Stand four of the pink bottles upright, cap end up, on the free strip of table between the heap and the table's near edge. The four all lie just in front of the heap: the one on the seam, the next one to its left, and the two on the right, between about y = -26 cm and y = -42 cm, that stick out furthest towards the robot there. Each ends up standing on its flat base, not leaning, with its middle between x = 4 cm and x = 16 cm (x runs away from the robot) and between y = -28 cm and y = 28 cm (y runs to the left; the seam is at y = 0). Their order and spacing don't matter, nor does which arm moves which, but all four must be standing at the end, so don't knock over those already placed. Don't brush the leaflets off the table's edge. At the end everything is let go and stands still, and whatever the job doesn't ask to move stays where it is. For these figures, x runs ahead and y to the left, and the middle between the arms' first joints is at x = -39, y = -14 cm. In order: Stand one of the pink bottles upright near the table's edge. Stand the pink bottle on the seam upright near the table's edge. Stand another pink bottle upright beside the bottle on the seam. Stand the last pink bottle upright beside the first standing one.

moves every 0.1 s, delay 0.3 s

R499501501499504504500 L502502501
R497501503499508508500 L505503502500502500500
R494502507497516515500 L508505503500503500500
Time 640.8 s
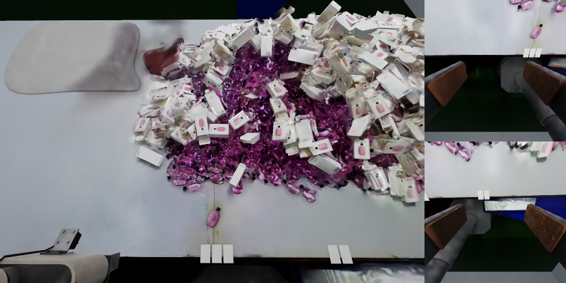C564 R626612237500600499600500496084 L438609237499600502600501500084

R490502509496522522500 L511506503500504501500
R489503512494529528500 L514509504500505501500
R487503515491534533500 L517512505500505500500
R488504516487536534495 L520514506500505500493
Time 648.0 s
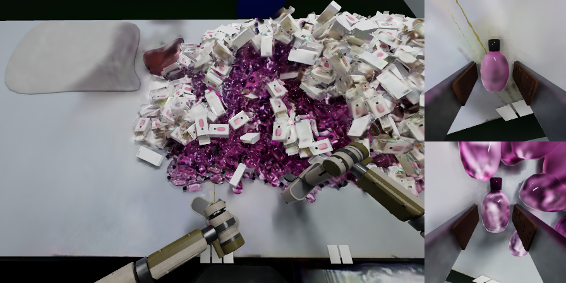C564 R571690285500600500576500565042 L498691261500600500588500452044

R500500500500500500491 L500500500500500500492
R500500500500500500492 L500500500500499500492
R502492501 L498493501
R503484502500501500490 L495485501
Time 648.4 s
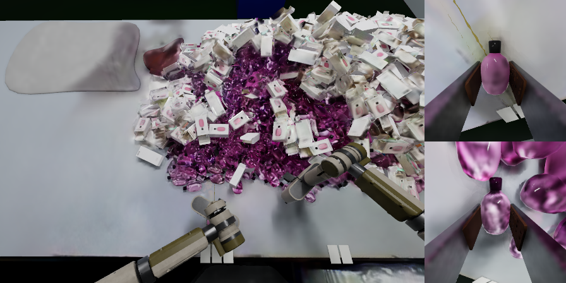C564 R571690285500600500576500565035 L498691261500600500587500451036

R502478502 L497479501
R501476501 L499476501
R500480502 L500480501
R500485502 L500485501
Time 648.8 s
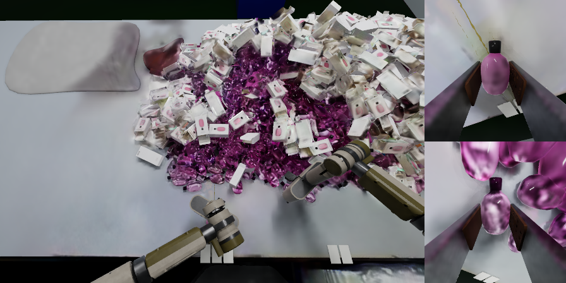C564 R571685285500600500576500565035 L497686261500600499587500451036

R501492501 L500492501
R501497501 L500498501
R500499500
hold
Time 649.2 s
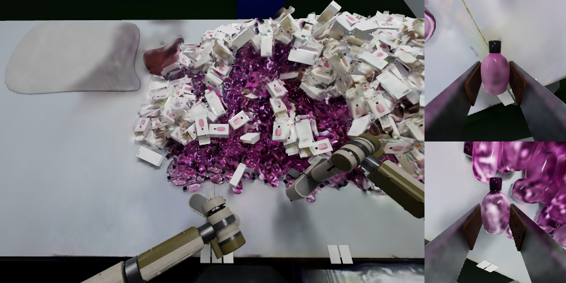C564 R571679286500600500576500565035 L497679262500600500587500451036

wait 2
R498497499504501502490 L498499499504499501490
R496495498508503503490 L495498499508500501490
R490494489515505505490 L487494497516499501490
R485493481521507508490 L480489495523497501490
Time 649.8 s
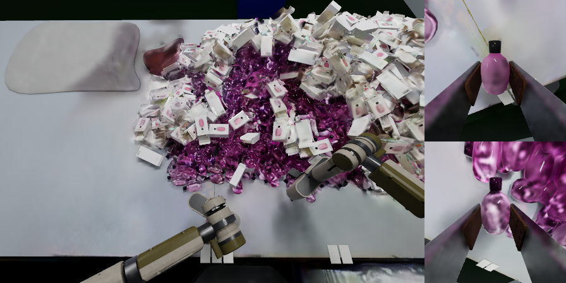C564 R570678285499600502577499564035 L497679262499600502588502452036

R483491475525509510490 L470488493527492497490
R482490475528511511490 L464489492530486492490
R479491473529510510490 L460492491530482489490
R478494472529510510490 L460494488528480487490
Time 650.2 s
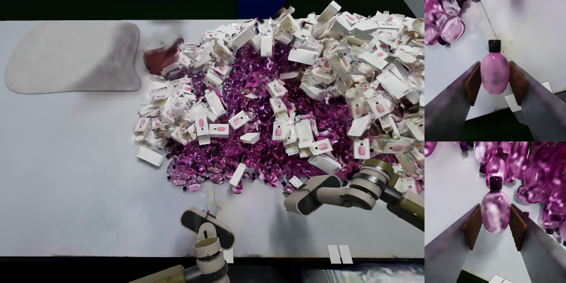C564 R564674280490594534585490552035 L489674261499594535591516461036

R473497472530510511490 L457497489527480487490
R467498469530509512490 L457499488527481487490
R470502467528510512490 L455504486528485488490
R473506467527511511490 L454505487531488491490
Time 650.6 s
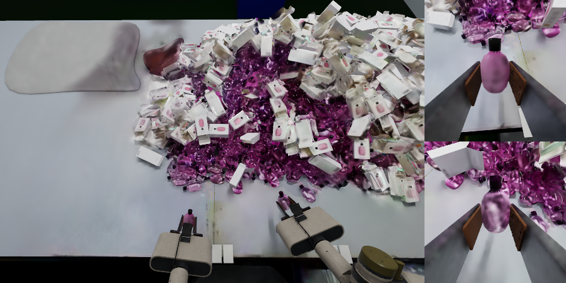C564 R553669269487561578595486527035 L470669258497564576600504500036

R472513466527511511490 L453510486532497498490
R471517465528510511490 L455513486533505504490
R475525470520507507490 L458524487523507509490
R478536473510504504490 L464536489511507513490
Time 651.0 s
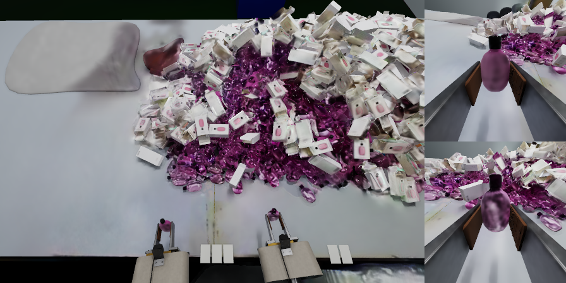C564 R542670258495517598600496506035 L451670253494520598599489508035

R487528486504501502490 L481529494505504507490
R492519494 L497523497
R498511499 L501515499
R500508499 L501509499
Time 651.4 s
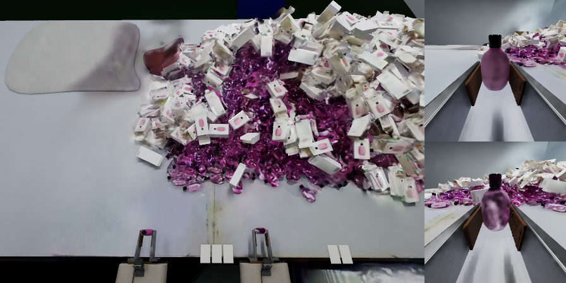C564 R535682249499503600600502501035 L439681250501503600600500499035

R500504499 L500504500
hold
hold
hold
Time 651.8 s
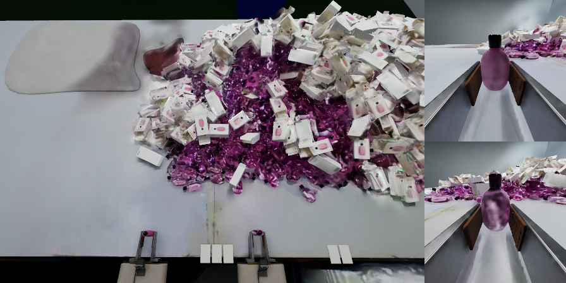C564 R535685249500503600600501500035 L440684249501503600600500499035

R499500500500500500532 L500500500500500500532
R500500500500500500532 L500500500500500500532
R500499500500500500514 L500500500500500500514
hold
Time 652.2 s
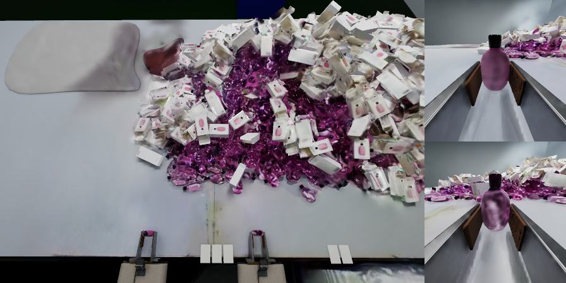C564 R535684249500503600600501500052 L440684249501503600600500499052

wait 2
R503494502 L498491501
R506488504500501499500 L496482503500499501500
R503475503 L498466502
R500464501 L500453500
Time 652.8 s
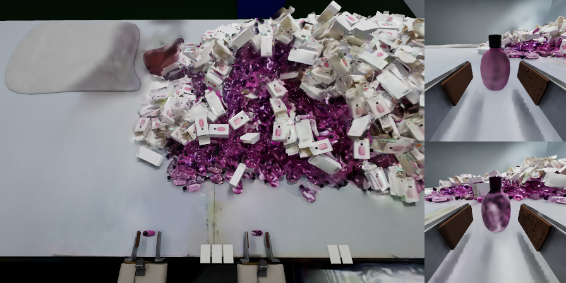C564 R535683249500503600600502500066 L440682250501503600600499499067

R507458506499499500500 L510454510495494494500
R514454511497499499500 L521460520490488488500
R522466518487496497500 L526475520487484482500
R527483525477493494500 L524490518483480479500
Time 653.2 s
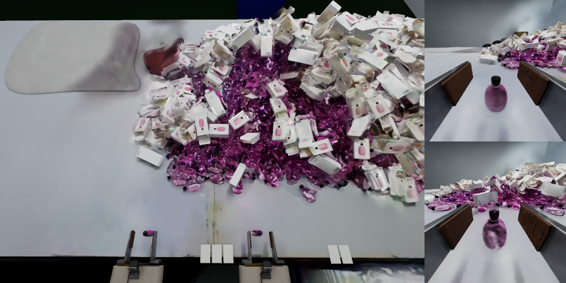C564 R537667251499505600600500501066 L441665253493509599600494507067

R529490524474492493500 L524495518481479478500
R527492523474492492500 L525496517482480477500
R528493524473493492500 L524497518483479478504
R527493525473493492500 L521499518482479479500
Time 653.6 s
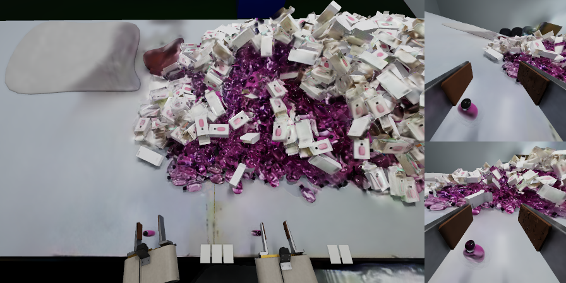C564 R548662258492540591599493512066 L449661260470540587586472543067

R528493526474493492507 L522498519483480479500
R529495525474494493507 L522498519483479479500
R524497522473493493505 L521499519482479479506
R520499520472493493500 L519500519482479479506
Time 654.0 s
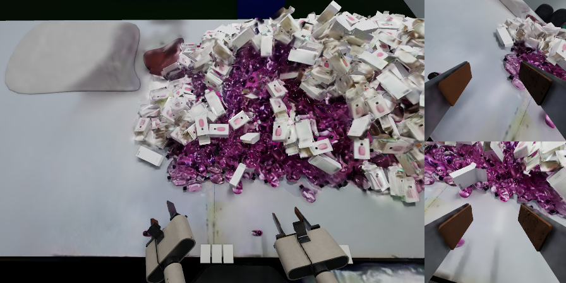C564 R557663265489572568596490527071 L457663266464569563559464572070

R522502520473493493500 L519501518483478479500
R523505519473493492500 L519502517483478479500
R526514521475494493505 L520507519482479479505
R530522524478495495505 L522513521482479479505
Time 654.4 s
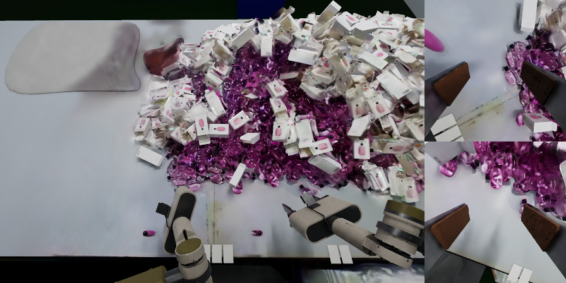C564 R568664274492595531590493543076 L466664273475592529520475595076

R523527519488498497500 L523524521488486487500
R516531517 L523536519494493494500
R509524508 L514531510497498498500
R503516501 L507520503
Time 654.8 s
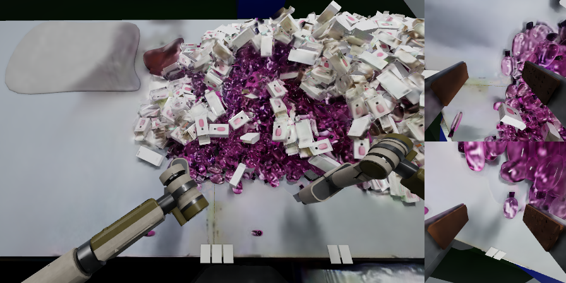C564 R581674284500600500587500550080 L476673283499600502485498599081

R501508500 L501510501
R499502499 L500502500
hold
hold
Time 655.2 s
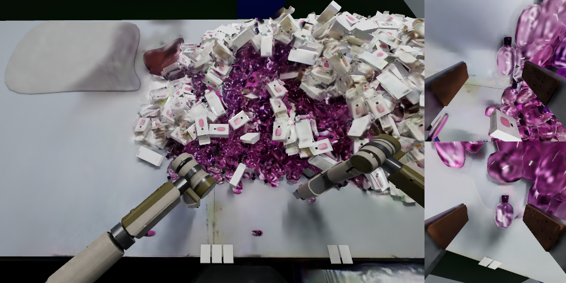C564 R582680285500600500587500550080 L479680284500600499484501599081

hold
R497504496 L501505499
R494509493 L501510498
R496512495 L501512498
R499513497 L501512498
R500510498 L501509498
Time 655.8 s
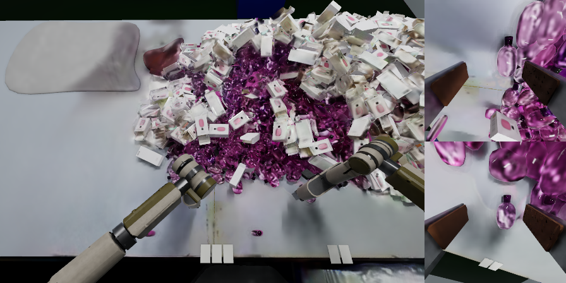C564 R581682283500600500587500550080 L479682284500600499485501599081

R500507499500499500500 L500507499
R500505500 L500505500
R500504500 L500504500
R500502499500499500460 L500502500501500500460
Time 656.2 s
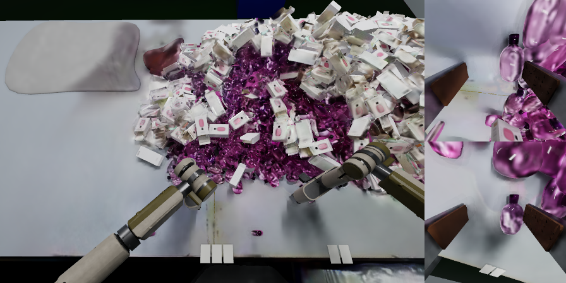C564 R581686283500600500586500551080 L479687284500600499485501599081

R500501499500499500460 L500501500501500500460
R500501500500500500475 L500501499500500500475
R500500500500500500489 L500500500500500500489
L500500500500499500495
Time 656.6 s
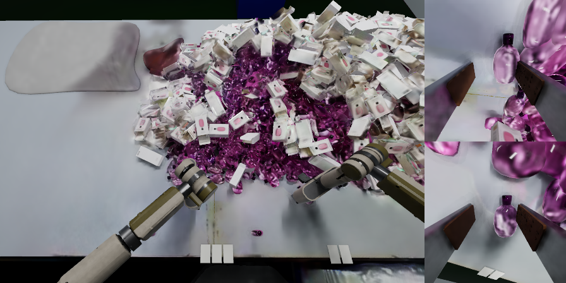C564 R581687283500600500586499551045 L479687284500600500486500599046

hold
hold
hold
hold
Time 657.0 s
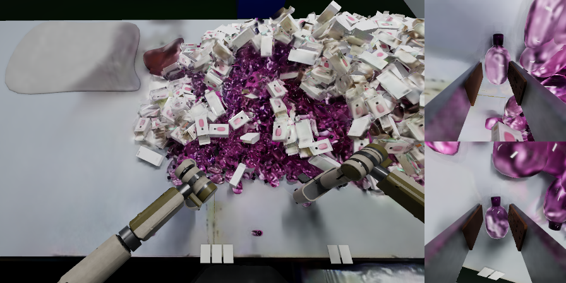C564 R581687283500600500586499551035 L479687284500600500485500599036

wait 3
R506500495500498500513 L499499502500501500513
R512500490500496500513 L498498503500501500513
R510505494 L499504502
R507510499 L499510501
R500509499500499500500 L499510500
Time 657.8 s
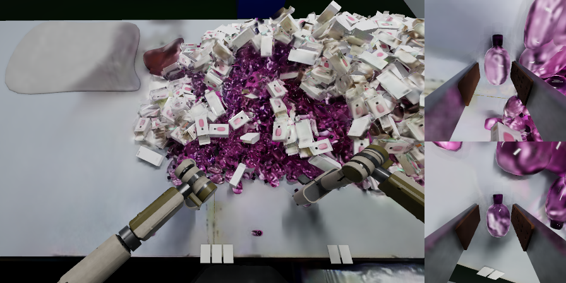C564 R582687281500600501584500554048 L479687284500600500485500599049

R495507498 L500508499
R496504499500499500478 L501504499500501500478
R498501500500500500478 L500501500500502500478
R500500500500500500491 L500500500500501500492
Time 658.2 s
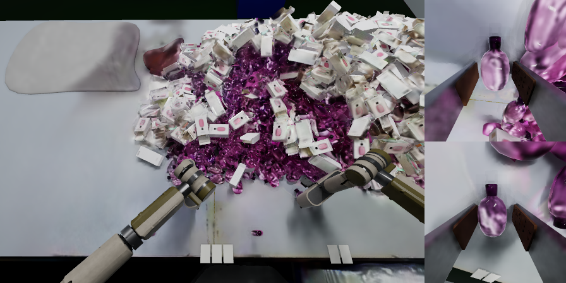C564 R583690280500600501583500555048 L478691284500600500484500599049

R500500500500500500491 L500500500500500500492
R500500500500500500491 L500500500500500500492
R502492500 L499492501
R503484501500501500490 L496484501
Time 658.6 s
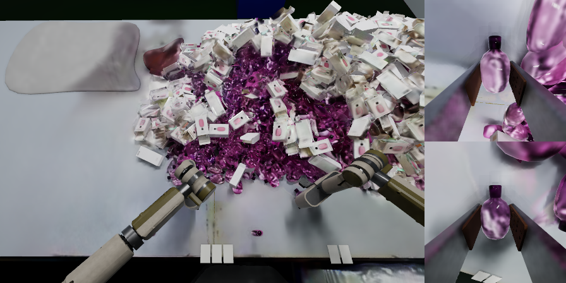C564 R583691280500600501583500555036 L478691284500600500486500599036

R502478502 L497479501
R501475501 L499476501
R500480501 L500480501
R500485501 L500485501
R500492501 L500492501
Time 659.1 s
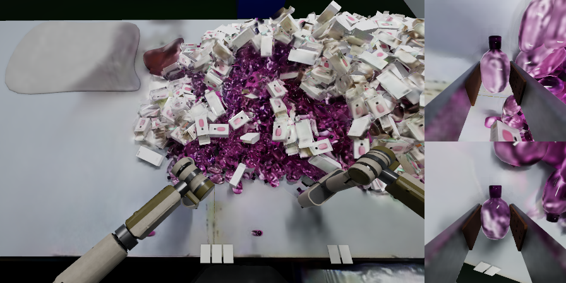C564 R583683280500600501583500555036 L478683285500600500486500599036

R501498501 L500498501
hold
hold
hold
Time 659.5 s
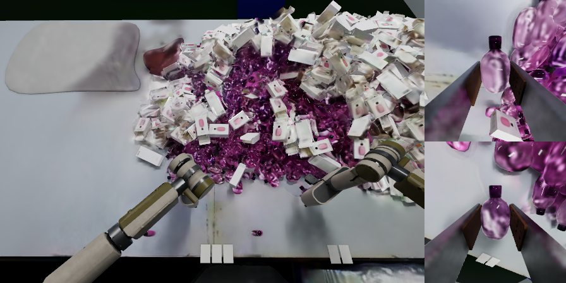C564 R583679280500600501583500555036 L478679285500600500486500599036

hold
R499497500503501501490 L498499497502502503490
R498495500506502502490 L496499495504505506490
R496494494512504503490 L495495491509511511490
R493493488517505505490 L493490487514516516490
R490489483522506507490 L494489482517521519490
R489488480525508508490 L493490480518522520490
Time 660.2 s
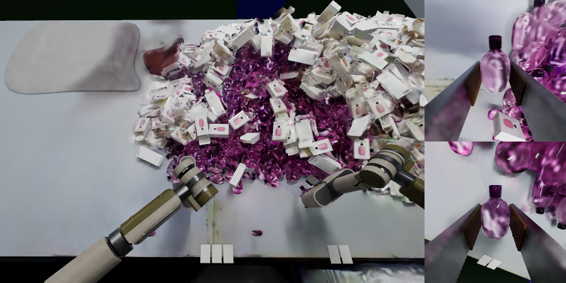C564 R581676279496599515586496550035 L476677282487598512499488599036

R487489479527507508490 L492493479518522521490
R489491480528508507490 L491494479518523522490
R484493479527507508490 L491497477517523521490
R479496474526506509490 L492500474517523521490
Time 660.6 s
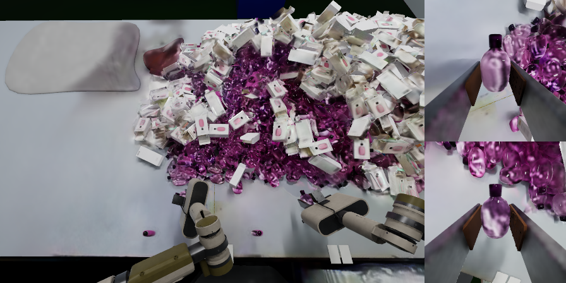C564 R576671273490587549592489537035 L472673276468585542533468589036

R479498474527507508490 L492500476518523522490
R481502474526508508490 L492503475517522521490
R482509472525508509490 L490505475518521522490
R483510474526508508490 L487507475518521523490
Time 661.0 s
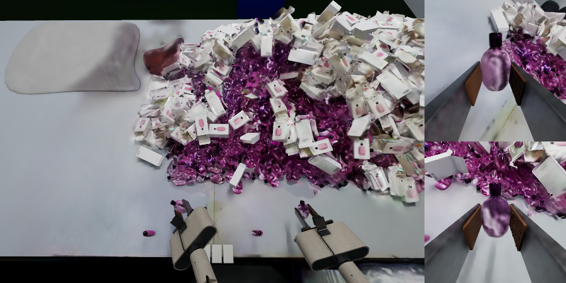C564 R568667264490552585598489519035 L468669266466552579576465555035

R483518472525508508490 L487512475517522522490
R483524472523508508490 L487516474517521522490
R484528477514504504490 L488523477515517519490
R488530486506501501490 L489531480511514515490
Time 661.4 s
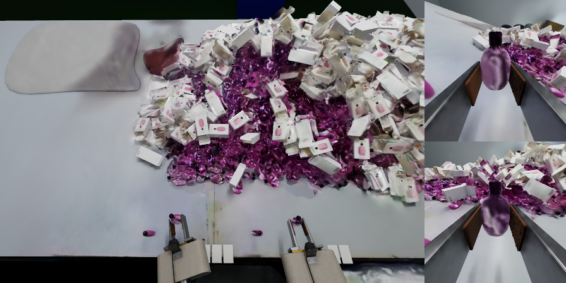C564 R562669256496516599600497505035 L466671258483522596596480521035

R494522493 L494529487505507508490
R497515497 L501521495
R499509499 L504513498
R500507499 L502508500
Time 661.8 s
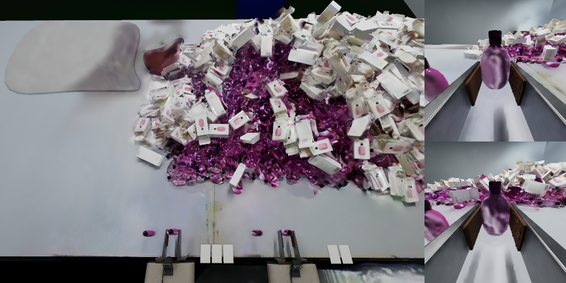C564 R558681249500502600600500500035 L461682250500504600600501500035

R499504500 L500504500
hold
hold
hold
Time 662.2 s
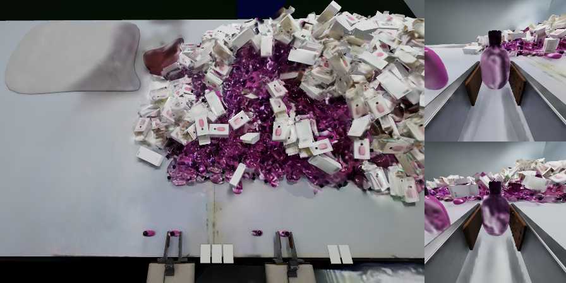C564 R558683249500502600600500500035 L463685249501503600600500499035

hold
R500500500499500500532 L500500500500500499532
R500500500499500500532 L500500500500500499532
R500499500500500500514 L500500500500500500515
hold
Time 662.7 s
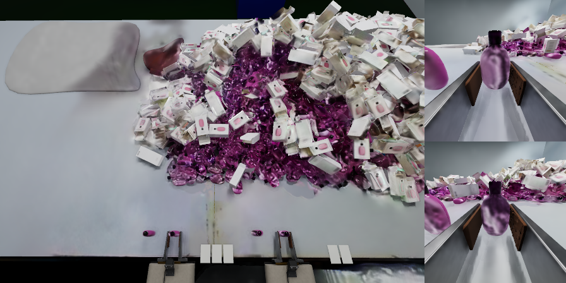C564 R557683249500503600600501500059 L463685249501503600600500499060

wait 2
R503495491 L498495491
R506490483500500499500 L496489482500500501500
R504478471 L497476471
R501466462 L499465462
